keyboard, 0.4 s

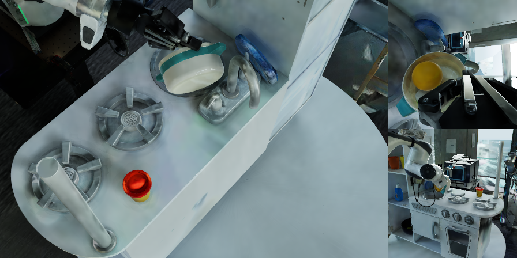R 1 652 510, 91 28 -31, 21 -94 -26, 5. Camera 792, 0 89 45, 100 0 0

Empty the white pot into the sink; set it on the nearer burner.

> d1 f10 w34 k18 q6 x4
